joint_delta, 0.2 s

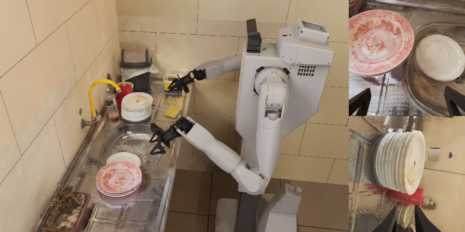R joints 16 -67 5 115 31 0 14, 556 -343 182, 83 38 -40, 36 17 92, 21. L joints 0 20 -11 -123 60 54 -59, 558 240 171, 76 15 -63, 20 -98 1, 89. Torso joints -161. Base. Head 0 16. Camera 246 1599 1315, 12 -82 -56, -99 -14 0

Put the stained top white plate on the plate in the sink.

R500500500500500500500501 B510500501
